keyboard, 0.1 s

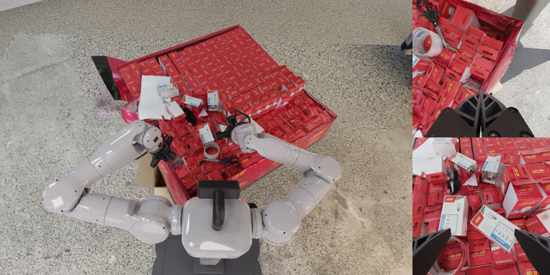R 116 1012 620, -24 76 61, 94 2 34, 89. L -147 1004 465, 23 97 6, -50 17 -85, 0. Camera 1169, 2 87 50, 100 -2 0

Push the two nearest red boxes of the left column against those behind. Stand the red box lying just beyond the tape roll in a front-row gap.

R> a10 f5 w4 k1 x1 L> d9 f3 s5 e2 j1
